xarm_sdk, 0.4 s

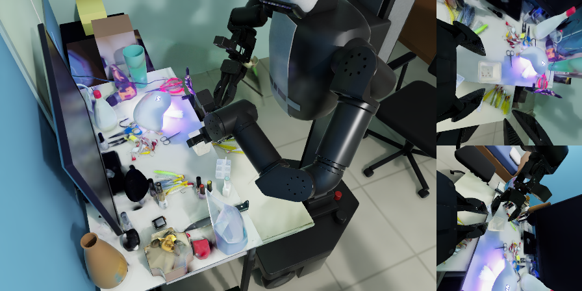R 226 -161 167, 59 52 -63, 43 -85 -30, 23. L 319 -96 84, 10 -57 -82, -98 -18 0, 92. Camera 567 702 1047, -23 -60 -77, -93 36 0
right.set_servo_cartesian([226.0, -161.2, 166.9, -154.6, -46.2, 8.0])
right.set_gripper_position(209)
left.set_servo_cartesian([319.3, -96.2, 84.5, 179.7, -35.1, -79.6])
left.set_gripper_position(850)

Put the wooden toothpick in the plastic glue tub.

right.set_servo_cartesian([226.0, -161.0, 167.2, -154.6, -46.3, 8.0])
right.set_gripper_position(204)
left.set_servo_cartesian([321.6, -91.8, 93.7, 180.2, -35.0, -79.9])
